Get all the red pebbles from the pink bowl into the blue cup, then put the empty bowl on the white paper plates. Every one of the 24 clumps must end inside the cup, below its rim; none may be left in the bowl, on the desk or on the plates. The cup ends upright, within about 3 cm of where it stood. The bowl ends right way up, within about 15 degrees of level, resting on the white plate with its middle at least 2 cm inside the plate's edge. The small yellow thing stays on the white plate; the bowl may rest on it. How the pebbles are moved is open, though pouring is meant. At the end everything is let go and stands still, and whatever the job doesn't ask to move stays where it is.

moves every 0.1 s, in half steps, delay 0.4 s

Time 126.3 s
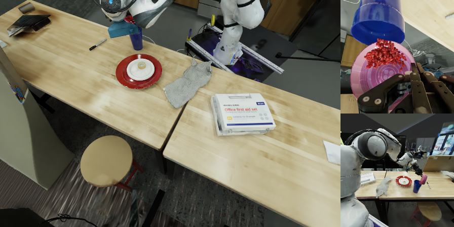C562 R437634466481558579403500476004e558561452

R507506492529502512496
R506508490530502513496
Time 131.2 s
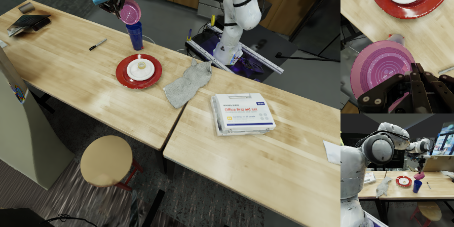C562 R440628451512598515405516472004e550564459

R514514422473506487496
R514520417470506487496
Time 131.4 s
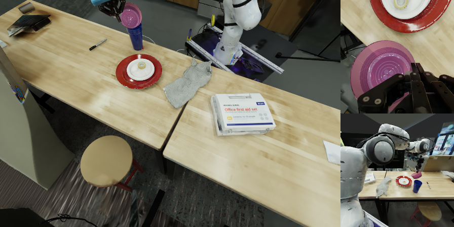C562 R441629445514598510406517471004e549565459

R516526416469506485496
R515528419472506486496
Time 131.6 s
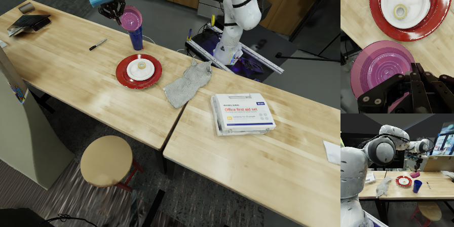C562 R443630439517598503406517470004e548566458

R514536422472508486496
R516542421472508486496
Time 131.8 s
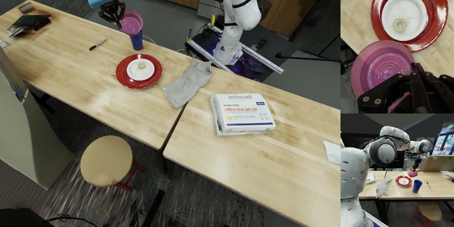C562 R444631432521598494407518469004e547567458

R517546422470508487496
R516560430473506487496
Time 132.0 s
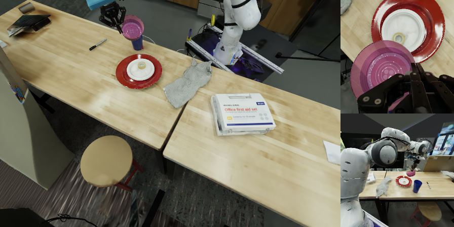C562 R445632427524596488407519468004e546568458

R516570437474506489496
R517578439474508489496
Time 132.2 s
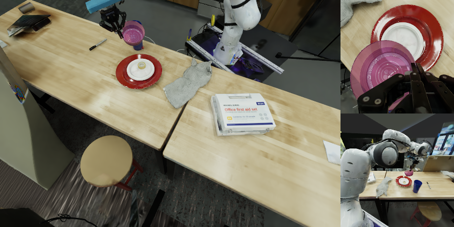C562 R446634420527594480408519467004e545569458

R513562457483508493496
R512570468485508494496
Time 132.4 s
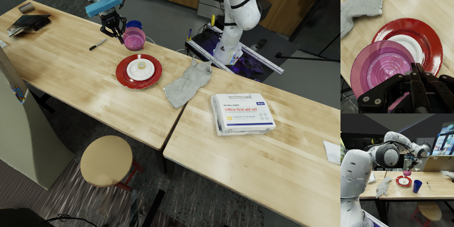C562 R448637414531591472408521466004e543570458

R511574474489508497496
R512580475489508497496
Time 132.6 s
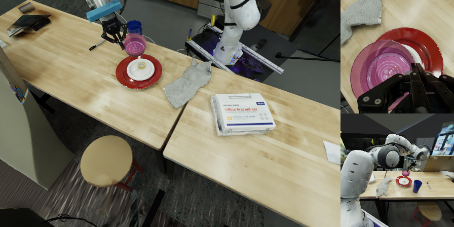C562 R449642409534587465409521464004e542571458

R512574480492506498496
R509568488496506497496
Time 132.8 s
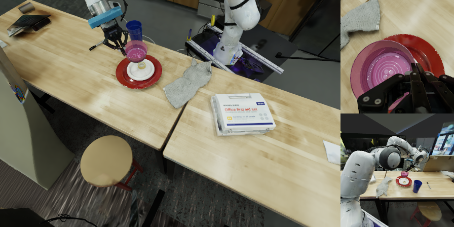C562 R449647405536584460409521463004e541573457

R508558493499506498496
R507550496499506498496
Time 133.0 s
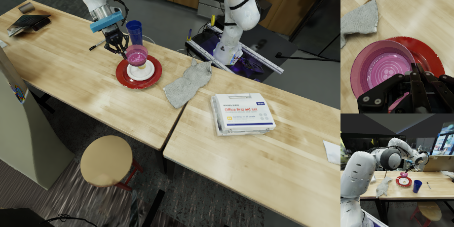C562 R450652402537582456409521463004e540574457

R506544499500508500496
R506538499500508500496
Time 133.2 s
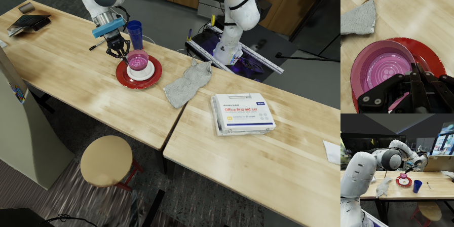C562 R450656401537581454410521462004e539575457

R507530501503506501496
R507528501503506501496
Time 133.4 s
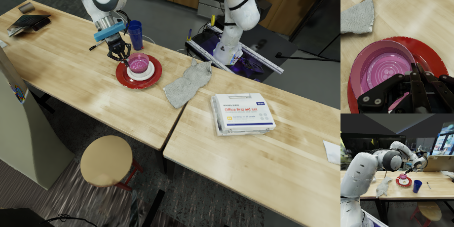C562 R450661400538580453410521462004e538576457

R505528502503506501496
R505532502503506501496
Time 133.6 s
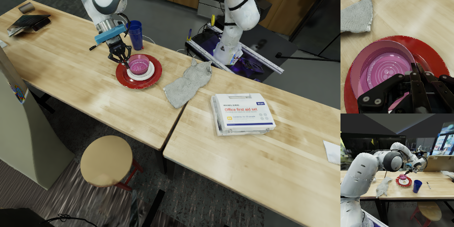C562 R450663400538579452410521462004e537576457

R505532502503506501496
R508528502503506501496
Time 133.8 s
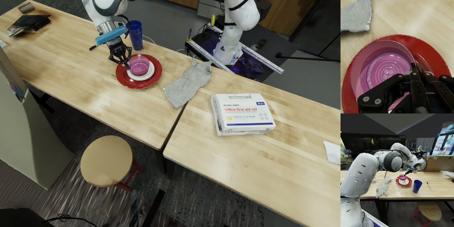C562 R450664400538579452410521462004e537577457

R508522502504506500496
R508516502504506500496
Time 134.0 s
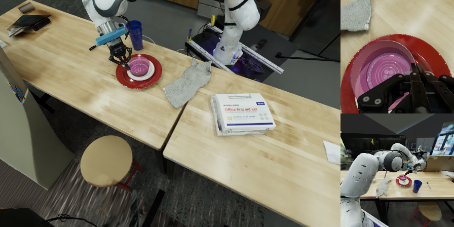C562 R450665400538579452410520462004e537577456

R505514502504506500496
R505512502503506501496
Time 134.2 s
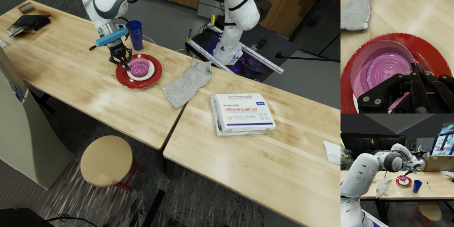C562 R450666400538579452410520462004e537577456

R506512503503506501496
R508510502504506500496
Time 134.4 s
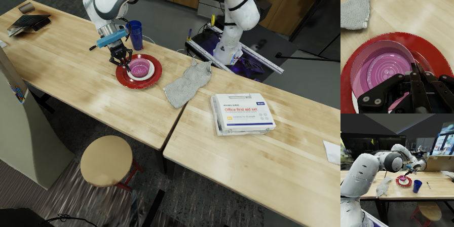C562 R450667400538579452410521462004e536578456

R509506504
R509506504
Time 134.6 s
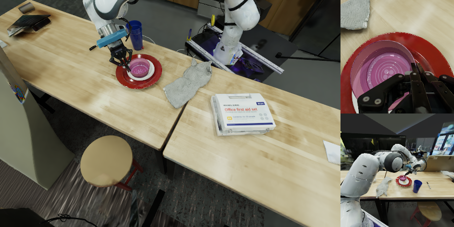C562 R450668400538579452410520462004e536578456

R511504503
R508504502
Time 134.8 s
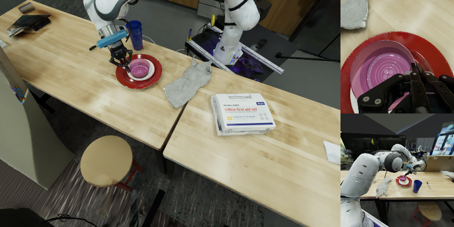C562 R450668399537580452409520463004e537577456

R506504503
R502502504
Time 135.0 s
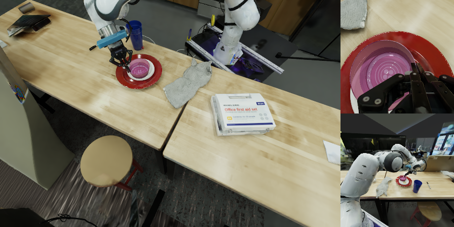C562 R450668400536580452409520465004e537577456

R500502504
R499502503
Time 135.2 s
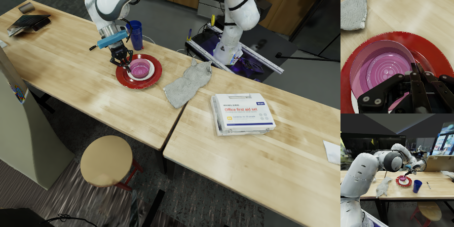C562 R451668399536580452409521465004e537576457

R499502503
R497502504
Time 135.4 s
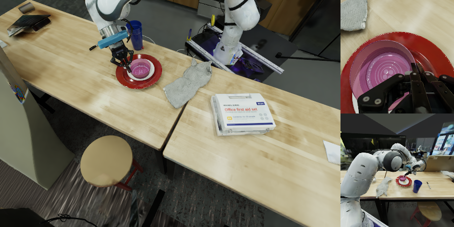C562 R451669399536580452409521465004e538576457

R497502504
hold
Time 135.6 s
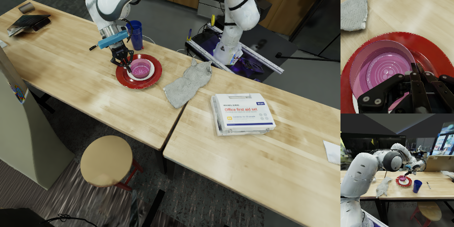C562 R451669399536580452409521465004e538576457

hold
hold
hold
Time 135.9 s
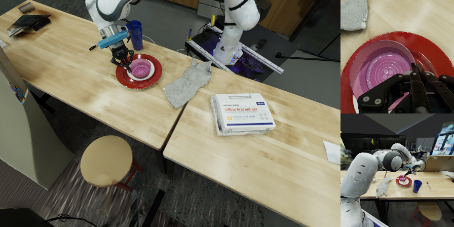C562 R452669400537580452409521465004e538576457

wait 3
R496500502500500500520
R496500502500500500520
R498500501500500500518
R497496495497500499509
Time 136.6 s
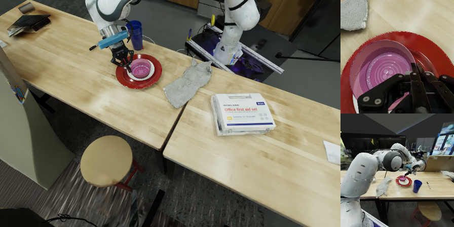C562 R452669400537580453409521465004e538576457

R496496493
R496494493
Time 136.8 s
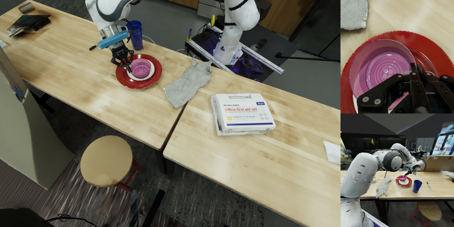C562 R452669400537581454409521465015e538576457

R496494493
R496494493
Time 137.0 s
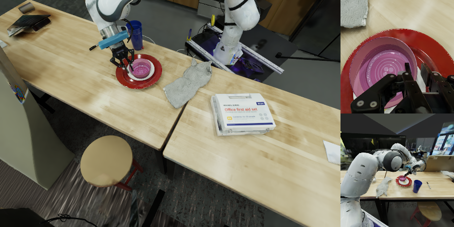C562 R452669401537581454409521465024e538576457

R496494493
R499496494
R499496494
R498484496
R498470501
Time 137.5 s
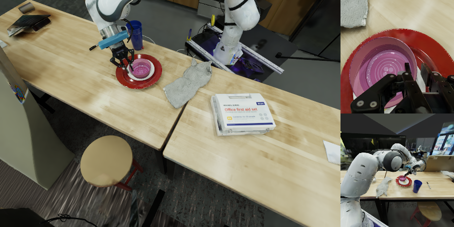C562 R451669401536581454409521465024e538576457

R495442507497500499507
R492420515499500498507
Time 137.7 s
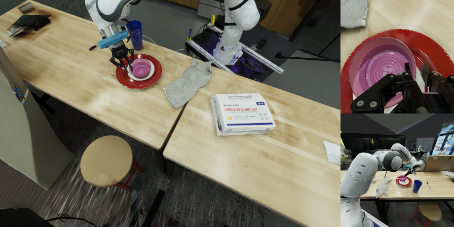C562 R451669400536581453409521465024e538576457

R492408518499502498513
R494404522502502499508
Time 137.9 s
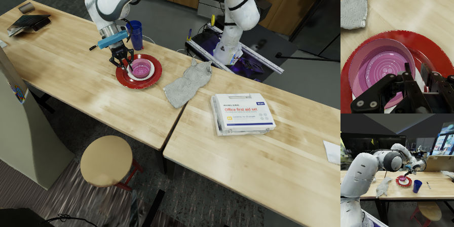C562 R451668400537580453409521465024e537576457

R498432517502504499505
R504460512
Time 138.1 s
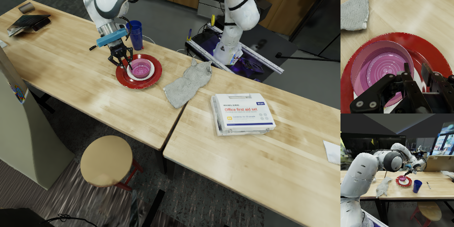C562 R450665400537580453409520464029e537576457

R509484509
R510494506
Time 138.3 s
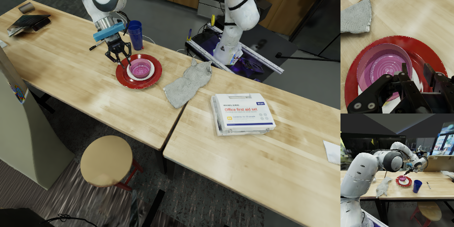C562 R449659401537579452409520463037e538576458

R510496506
R510496506
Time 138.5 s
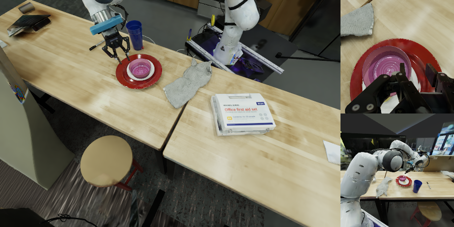C562 R448653402536579451409519464040e538575459

R508496507
R508496507
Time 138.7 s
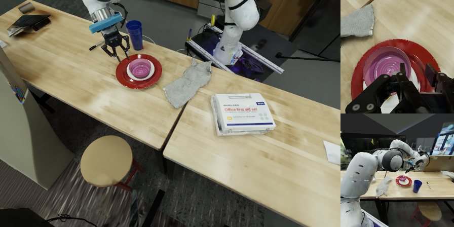C562 R448652402536579451409519464039e538575459

R507496505
R507498505
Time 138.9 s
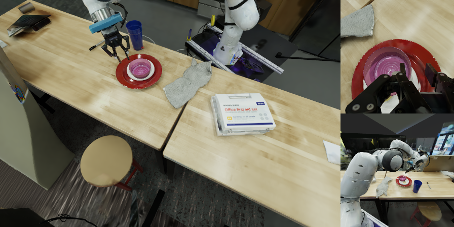C562 R448652402536579451409520464039e538575459

R506500503
R506504503
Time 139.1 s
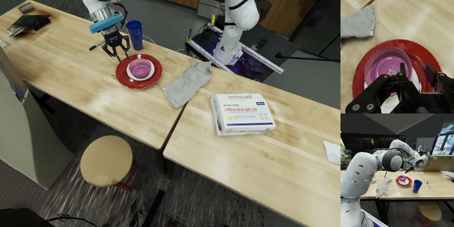C562 R448652402537579451409521465039e538575459

R504504503
R501504502
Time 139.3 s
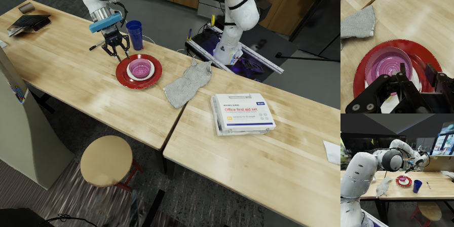C562 R448651402536579451409521465039e539574459

hold
hold
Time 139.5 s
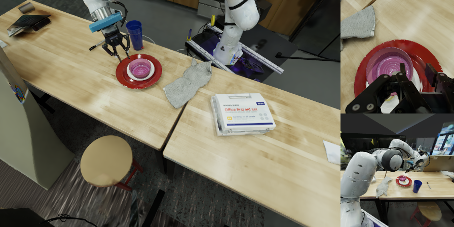C562 R449651403537579451409521465039e539574459

R497502499
R496502497
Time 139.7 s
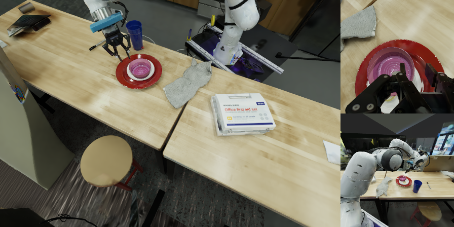C562 R449651403537579452409521465039e539574459

R496502497
R496502497
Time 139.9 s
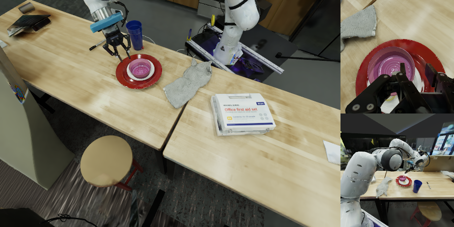C562 R449652403537580452409521465039e539574459

R496502500
R496502500
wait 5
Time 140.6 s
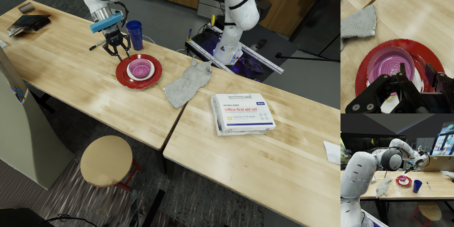C562 R449652403537580452409521465039e539574459

hold
hold
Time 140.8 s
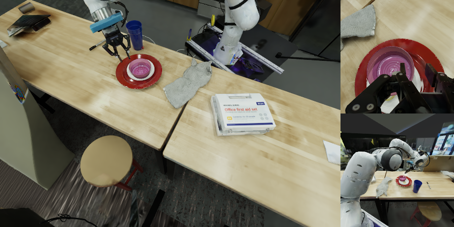C562 R449652403536580452409521465039e539574459

hold
hold
